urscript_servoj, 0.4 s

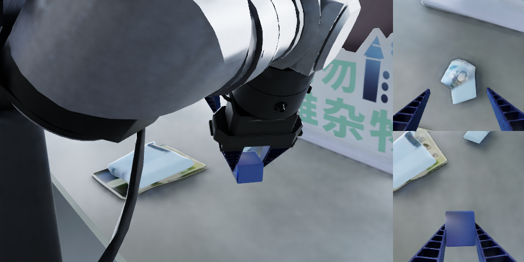R joints 9 -55 6 -126 -69 64 -130, 267 -219 89, 25 51 -82, 89 -45 -1, 40. L joints -73 14 -69 -67 45 82 -2, 435 -8 58, 31 12 -94, 34 -94 0, 93. Camera -134 -647 378, 54 76 -37, 81 -58 0
servoj([0.1505, -0.9670, 0.0961, -2.1948, -1.2002, 1.1176, -2.2625]) # right
rq_move(155) # right
servoj([-1.2736, 0.2392, -1.1992, -1.1716, 0.7941, 1.4314, -0.0298]) # left
rq_move(26) # left

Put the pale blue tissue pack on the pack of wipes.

servoj([0.1486, -0.9683, 0.0936, -2.1925, -1.2017, 1.1183, -2.2648]) # right
rq_move(173) # right
servoj([-1.2503, 0.1849, -1.2213, -1.0336, 0.7729, 1.3405, 0.0141]) # left
rq_move(23) # left
